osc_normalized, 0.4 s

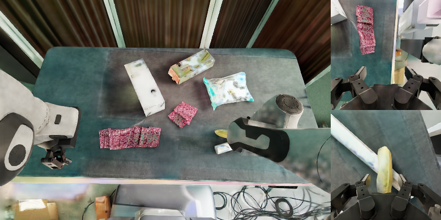R 414 -353 74, -1 0 -100, -85 52 1, 62. L 326 252 308, -3 -1 -100, -100 -2 3, 85. Camera 190 -27 856, 41 1 -91, 0 -100 0

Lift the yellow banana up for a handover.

[0.002, 0.001, -0.002, -0.007, -0.010, 0.000, 0.18, 0.000, 0.000, 0.000, 0.000, 0.000, 0.000, -1.00]
